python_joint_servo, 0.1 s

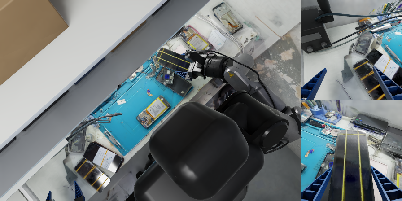R joints 35 -32 -22 -136 116 -51 56, 286 -306 88, 69 29 -66, 42 -91 4, 82. L joints 31 25 54 -123 -86 -78 -38, 235 414 155, 74 -31 -60, -38 -93 2, 101. Camera 152 15 1051, 11 -10 -99, -69 -72 0
right.servo_j([0.613, -0.563, -0.378, -2.365, 2.019, -0.894, 0.982])
right.gripper.move(0.082)
left.servo_j([0.546, 0.439, 0.945, -2.144, -1.504, -1.368, -0.665])
left.gripper.move(0.101)

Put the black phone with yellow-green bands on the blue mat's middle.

right.servo_j([0.463, -0.599, -0.244, -2.285, 1.977, -0.929, 0.915])
right.gripper.move(0.068)
